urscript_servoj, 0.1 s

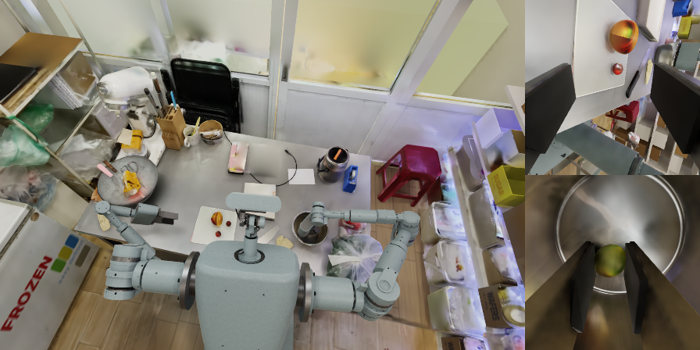R joints -150 -56 -13 117 68 -77 35, 363 -251 22, 0 0 -100, -79 62 1, 22. L joints 26 80 41 107 108 143 -18, 319 411 133, 14 -83 -54, 10 -53 84, 60. Camera -134 -43 1371, 51 3 -86, 9 -100 2
servoj([-2.6169, -0.9766, -0.2223, 2.0453, 1.1889, -1.3489, 0.6088]) # right
rq_move(191) # right
servoj([0.4546, 1.3894, 0.7107, 1.8617, 1.8782, 2.4961, -0.3192]) # left
rq_move(82) # left

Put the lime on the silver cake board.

servoj([-2.6036, -0.9751, -0.2166, 2.0547, 1.2040, -1.3565, 0.6111]) # right
rq_move(201) # right
